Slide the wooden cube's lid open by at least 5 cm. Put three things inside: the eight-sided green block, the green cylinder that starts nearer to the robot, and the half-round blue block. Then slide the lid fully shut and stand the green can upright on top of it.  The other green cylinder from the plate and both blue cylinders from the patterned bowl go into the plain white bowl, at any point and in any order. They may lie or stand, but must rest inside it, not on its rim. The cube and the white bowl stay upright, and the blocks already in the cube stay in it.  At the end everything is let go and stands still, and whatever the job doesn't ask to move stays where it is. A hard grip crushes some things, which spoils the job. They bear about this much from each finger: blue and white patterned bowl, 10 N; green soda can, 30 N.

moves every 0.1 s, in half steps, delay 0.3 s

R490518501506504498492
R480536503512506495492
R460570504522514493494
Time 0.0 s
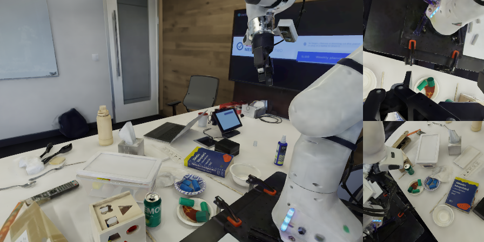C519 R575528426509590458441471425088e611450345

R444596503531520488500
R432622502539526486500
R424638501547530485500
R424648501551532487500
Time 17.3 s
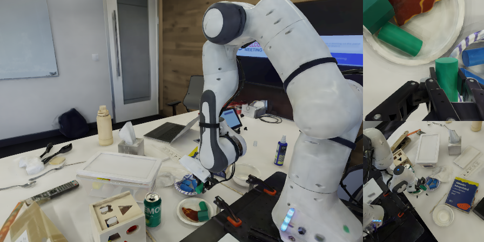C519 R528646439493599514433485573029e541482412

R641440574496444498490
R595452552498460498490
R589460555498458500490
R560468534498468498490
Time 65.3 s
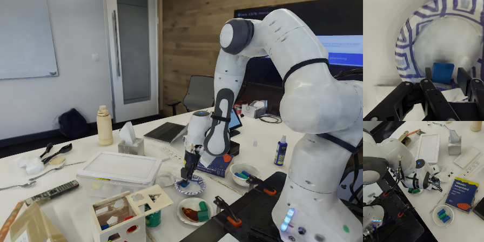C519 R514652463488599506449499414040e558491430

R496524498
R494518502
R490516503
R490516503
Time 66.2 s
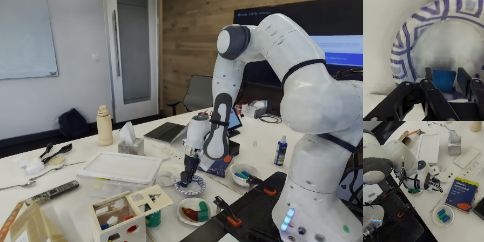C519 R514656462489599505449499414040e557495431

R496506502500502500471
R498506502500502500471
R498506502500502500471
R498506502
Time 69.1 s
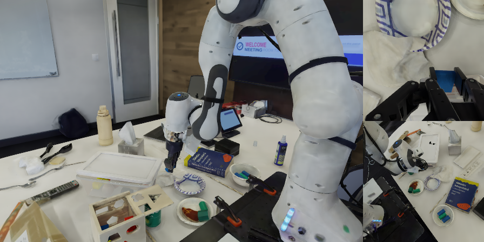C519 R494625446495598520466517408030e547469404

R428458370511494483490
R422460372511494485490
R418462377511494485490
R419466379511494485490
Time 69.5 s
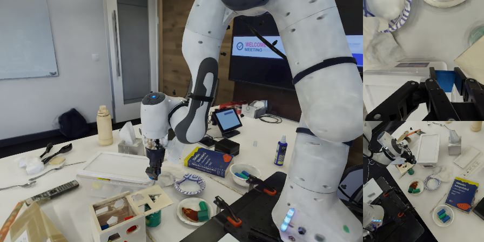C519 R480620424500596526473525407030e541465390

R425474390511494485490
R432484400511494483490
R445498421511494481490
R456506435511494481490
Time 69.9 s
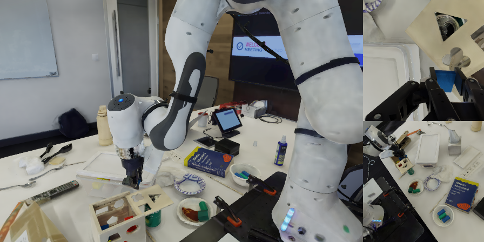C519 R467616407503595531479531407029e537464381

R474512460509496481490
R489516477507496484490
R501510490503500486490
R508504498501500490490
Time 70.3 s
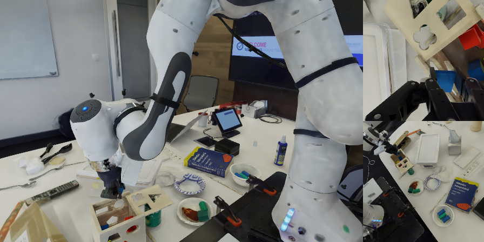C519 R456614392506592538486538409029e532467374

R512498501499502490490
R514492501500500492490
R516490501500500492490
R516492499500500492490
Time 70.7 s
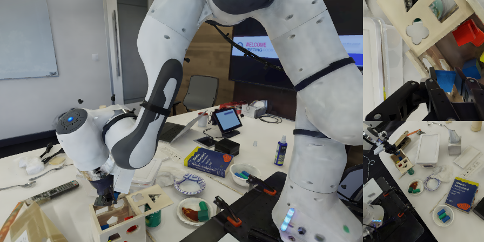C519 R452616389509591541489541410029e528471373

R516492497500500492490
R510492497
R506492500
R504494502
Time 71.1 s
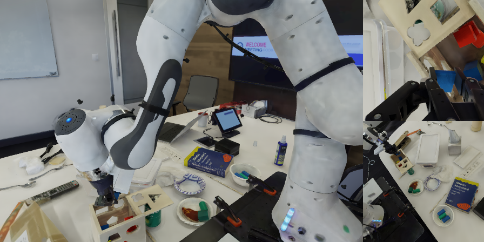C519 R453616390511591541490542410029e527471373

R504494504
R502496504
R504496502
R504498500
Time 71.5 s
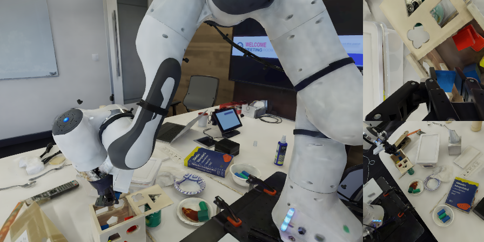C519 R454616389513590541491542410029e527471373

R504498498
R504500498
R506500498
R504500500
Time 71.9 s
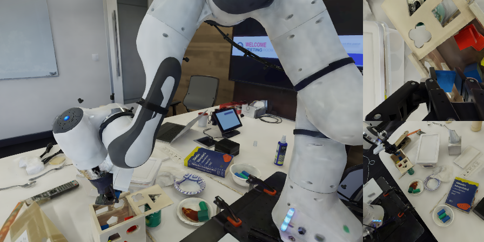C519 R454616390512590541491542410029e528471373

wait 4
R494516502
R488534505
R486554507
R485572511
R481586513
R475592518
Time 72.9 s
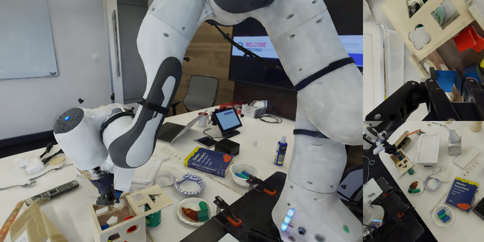C519 R455616390513590541491542410029e527471373

R473588520504498506490
R473582522504498506490
R473574520504498506490
R473568518504498508490
